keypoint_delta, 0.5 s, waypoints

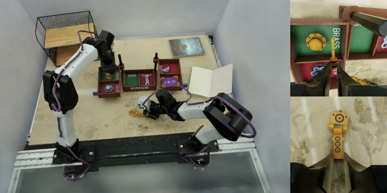R -4 874 355, -79 60 14, 13 -7 99, 22. L -180 772 561, 9 95 31, 99 -13 10, 11. Camera 902, -1 88 47, 100 1 0

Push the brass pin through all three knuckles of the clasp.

R498495487497483559491474513 L500500500489501499511498501
